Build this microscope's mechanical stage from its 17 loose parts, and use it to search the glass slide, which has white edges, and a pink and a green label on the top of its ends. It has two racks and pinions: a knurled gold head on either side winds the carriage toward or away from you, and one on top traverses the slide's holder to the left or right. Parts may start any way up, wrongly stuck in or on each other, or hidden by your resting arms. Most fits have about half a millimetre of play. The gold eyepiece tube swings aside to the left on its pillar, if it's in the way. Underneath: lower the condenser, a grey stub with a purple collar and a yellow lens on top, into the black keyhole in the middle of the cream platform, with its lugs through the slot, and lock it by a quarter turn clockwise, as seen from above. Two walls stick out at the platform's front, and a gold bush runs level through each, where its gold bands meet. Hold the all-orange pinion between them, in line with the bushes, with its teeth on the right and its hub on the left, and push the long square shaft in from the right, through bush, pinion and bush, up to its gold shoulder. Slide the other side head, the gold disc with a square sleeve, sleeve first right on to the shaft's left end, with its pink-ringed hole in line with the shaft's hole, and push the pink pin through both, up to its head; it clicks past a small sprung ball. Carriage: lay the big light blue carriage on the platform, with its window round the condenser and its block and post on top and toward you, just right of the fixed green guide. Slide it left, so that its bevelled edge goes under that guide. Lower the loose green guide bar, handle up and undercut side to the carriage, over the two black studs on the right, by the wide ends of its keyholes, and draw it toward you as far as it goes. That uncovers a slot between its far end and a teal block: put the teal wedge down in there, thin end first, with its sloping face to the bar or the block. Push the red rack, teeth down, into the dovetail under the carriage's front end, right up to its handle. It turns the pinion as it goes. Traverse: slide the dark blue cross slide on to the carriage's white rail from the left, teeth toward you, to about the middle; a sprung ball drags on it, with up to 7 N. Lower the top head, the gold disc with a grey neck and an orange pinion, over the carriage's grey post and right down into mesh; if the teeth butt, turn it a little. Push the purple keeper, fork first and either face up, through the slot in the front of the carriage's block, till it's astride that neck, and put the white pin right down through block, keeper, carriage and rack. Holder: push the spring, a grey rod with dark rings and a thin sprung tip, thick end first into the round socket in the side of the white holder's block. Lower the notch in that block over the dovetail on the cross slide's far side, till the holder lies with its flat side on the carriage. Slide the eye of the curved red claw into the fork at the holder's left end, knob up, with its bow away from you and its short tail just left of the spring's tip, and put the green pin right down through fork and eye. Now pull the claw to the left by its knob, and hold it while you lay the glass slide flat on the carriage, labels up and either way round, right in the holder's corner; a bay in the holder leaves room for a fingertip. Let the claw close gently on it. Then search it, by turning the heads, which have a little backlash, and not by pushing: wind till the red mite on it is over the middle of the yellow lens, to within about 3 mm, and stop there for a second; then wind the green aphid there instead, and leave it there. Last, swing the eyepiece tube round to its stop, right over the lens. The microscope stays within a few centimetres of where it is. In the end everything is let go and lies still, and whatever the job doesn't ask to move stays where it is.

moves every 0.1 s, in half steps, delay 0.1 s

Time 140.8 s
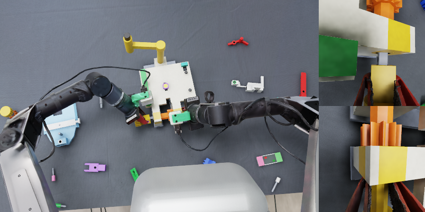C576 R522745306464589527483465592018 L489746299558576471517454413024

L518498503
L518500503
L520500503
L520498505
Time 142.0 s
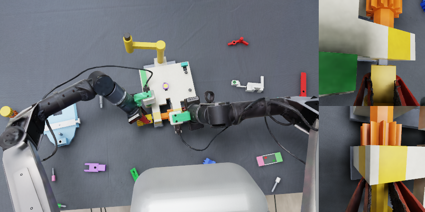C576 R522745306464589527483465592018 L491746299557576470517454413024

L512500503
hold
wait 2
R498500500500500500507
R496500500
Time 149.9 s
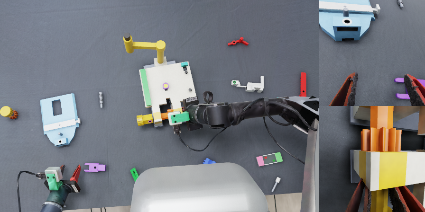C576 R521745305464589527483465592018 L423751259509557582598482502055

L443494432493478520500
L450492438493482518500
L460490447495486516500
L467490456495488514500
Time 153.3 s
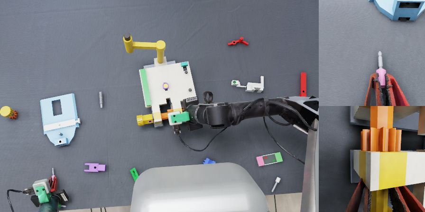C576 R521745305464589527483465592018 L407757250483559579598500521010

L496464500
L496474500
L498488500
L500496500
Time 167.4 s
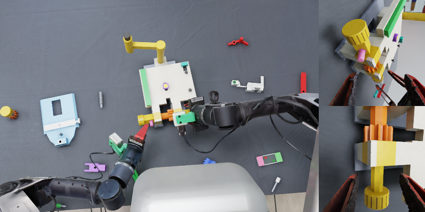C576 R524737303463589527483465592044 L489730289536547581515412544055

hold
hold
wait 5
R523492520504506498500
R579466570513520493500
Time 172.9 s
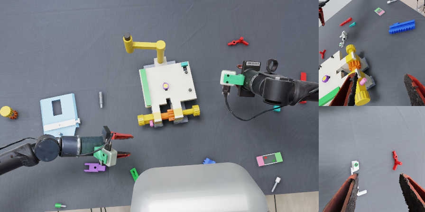C576 R564716330485583553509448585044 L478718273591541507483552416055

hold
hold
L496506498502502504500
L482520495511512513500
L463540489522524526500
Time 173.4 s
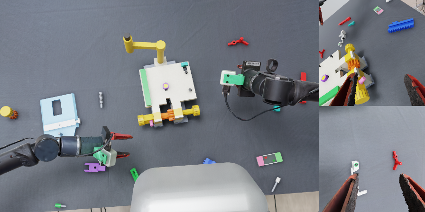C576 R564716330485583553509448585044 L477719272590544506480553417055

L438558494529534540500
L412570500535540551500
L385574512536544559500
L360574522533542566500
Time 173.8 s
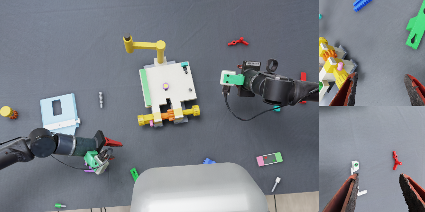C576 R564716330485583553509448585044 L463733270573568495443556439055

L341562537531538570500
L333544543525534572500
L337524545519528568500
L357506542514520557500
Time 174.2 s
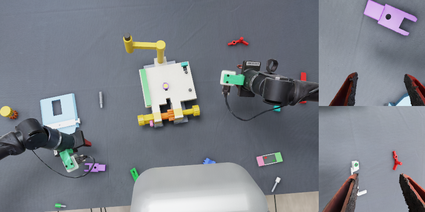C576 R564716330485583553509448585044 L430746275529596496408526469055

L387496534511512545500
L430492523508508527500
L475494510503504510500
L494498506
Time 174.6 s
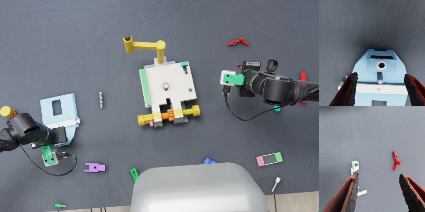C576 R564716330485583553509448585044 L410746280502600500402502479055

L500498506
L500498506
L500498504
hold
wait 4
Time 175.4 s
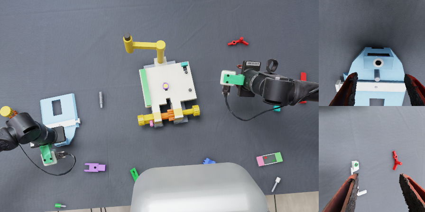C576 R564716330485583553509448585044 L410745281501600501402501479055

hold
L502510500500500500510
L502520498500500500510
L502524496498498498506
L507526492
L506524494
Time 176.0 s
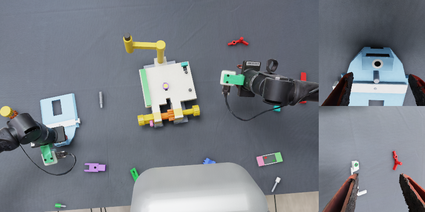C576 R564716330485583553509448585044 L409748281501600501402501478065

L506524494
L504522494
L504520494
L504516496
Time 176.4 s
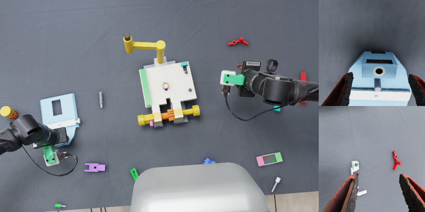C576 R564716330485583553509448585044 L410751281501600501402501479065

L504516496
L502516496
L502514496
L502514496
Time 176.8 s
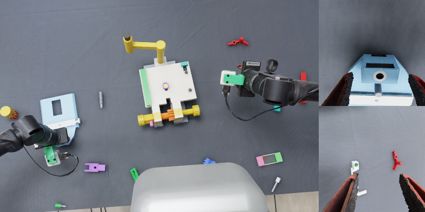C576 R564716330485583553509448585044 L410753281501600501402501479065

L504512496
L504512496
L502512498
L502512498
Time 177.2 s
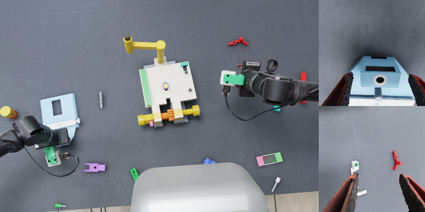C576 R564716330485583553509448585044 L410754281501600501402502479065

L502510496
L504510496
L502510496
L502512496
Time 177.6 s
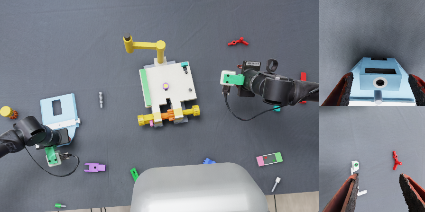C576 R564716330485583553509448585044 L410755281501600501402502479065

L502512496
L504510496
L504510498
L502510498
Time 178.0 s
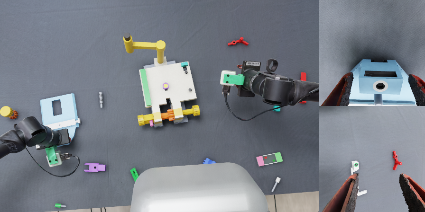C576 R564716330485583553509448585044 L410756281501600501402501479065

L502510496
L502508496
L504506496
L504506498
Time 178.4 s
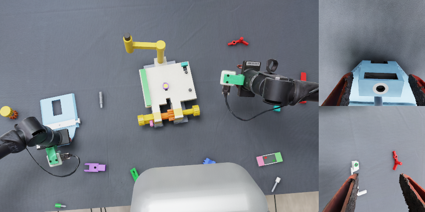C576 R564716330485583553509448585044 L410757281501600501402502478065

L502506498
L502506496
L502504498
hold
hold
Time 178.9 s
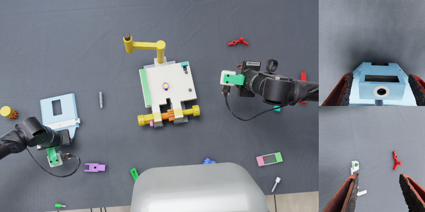C576 R564716330485583553509448585044 L410758281502600500402502478065

L500500500500502498460
L500500500500502500460
L498500498500500500460
L498500498500500500460
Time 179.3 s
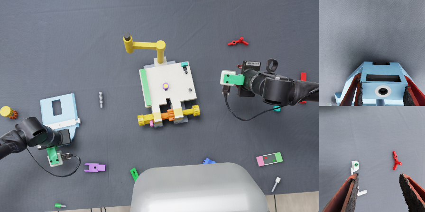C576 R564716330485583553509448585044 L410758281502600501402502479042

L500500498500500500460
L500500498500500500460
L500488498
L500476498
L500466500
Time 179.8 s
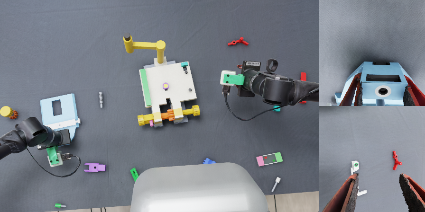C576 R564716330485583553509448585044 L410757280502600500402502479042

L499460508502498500490
L497456514
L497466512
L497478512
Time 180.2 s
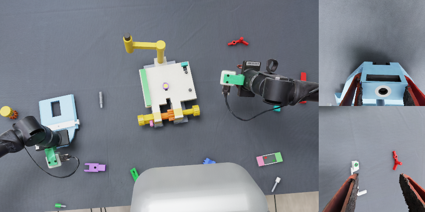C576 R564716330485583553509448585044 L411753279502600498402502479042

L497486510
L499488510
L499488510
L500492506
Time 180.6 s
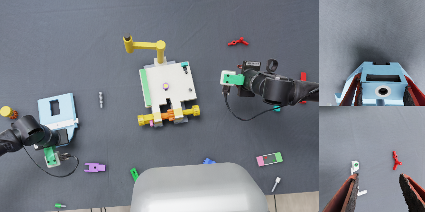C576 R564716330485583553509448585044 L411751280502600499402502478042

L500496504
hold
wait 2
R552500504500512498500
R648498504498534494500
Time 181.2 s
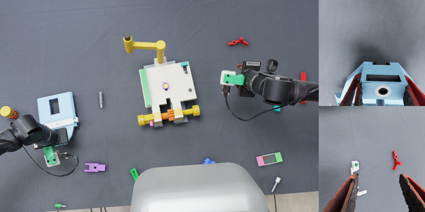C576 R566716331485583553510448585044 L411750280502600500402502478042

R685498499497544492500
R625498497498530494500
R540498497500510498500
hold
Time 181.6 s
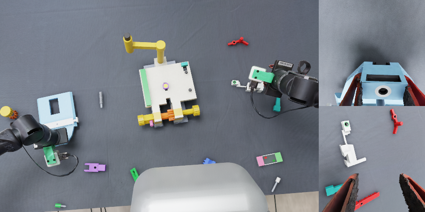C576 R589716330499585553524448582044 L411750280502600500402502478042

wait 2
L515498509
L558488530500500496490
L616474556499502492490
L675458578499506488490
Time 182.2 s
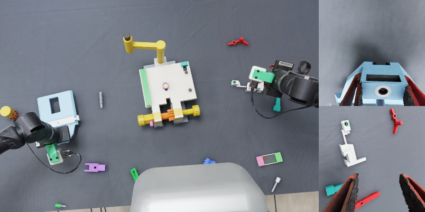C576 R589716330499585553524448582044 L415749283502600499403502475042

L711442581501508490490
L724428568502512494490
L717420547502516498490
L693422527502516502490
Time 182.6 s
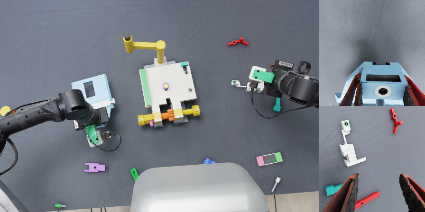C576 R589716330499585553524448582044 L451738295506600498403506475042

L652434511504514504490
L598458503504510502490
L544482499502506502490
L510496499
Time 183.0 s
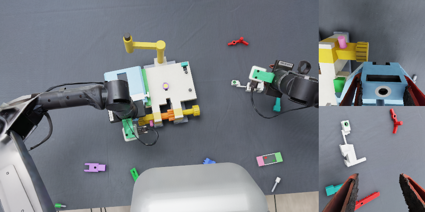C576 R589716330499584553524448582044 L476728297505600499402505481042

hold
hold
hold
L516500501
L558502504
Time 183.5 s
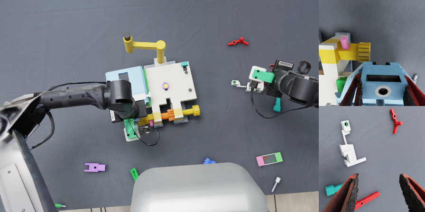C576 R589716330499584554524448582044 L476728297504600499402504481042

L612502502502504502490
L659502491502508502490
L678502478502510500490
L661502469502510500490
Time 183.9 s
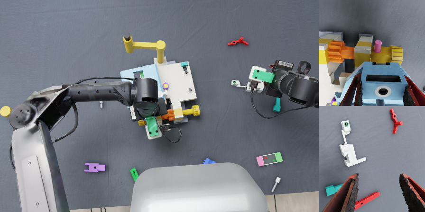C576 R589716330499584554524448582044 L495728298502600500402502478042

L612500470502510500490
L558502480500506500490
L517504493
L498504500
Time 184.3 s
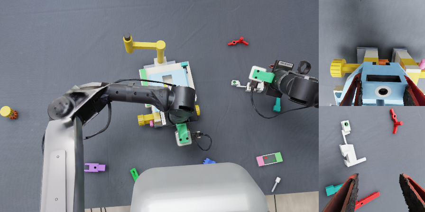C576 R589716330499584554524448582044 L514727294503600501401503483042

L498504498
L500504498
L500504498
hold
hold
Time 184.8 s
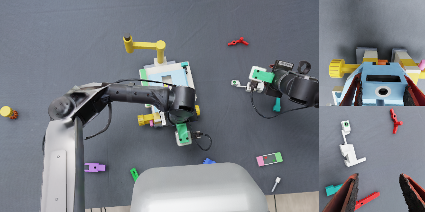C576 R589716330499584554524448582044 L514728294502600501402502483042

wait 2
L500502500
L500506502
L498506502
L498506502
L498506502
